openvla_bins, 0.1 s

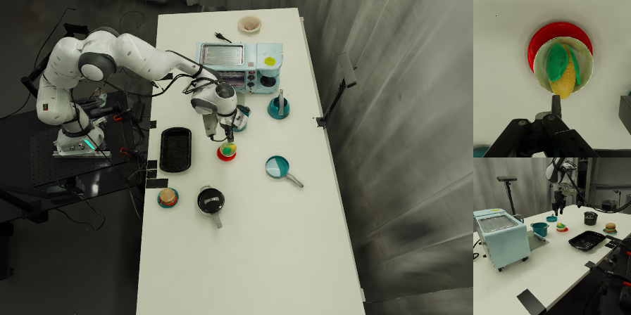R -37 -104 1468, 1 43 90, -21 -88 42, 56. Camera 1403, -1 -45 -89

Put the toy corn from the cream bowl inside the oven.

128 128 128 128 128 128 162
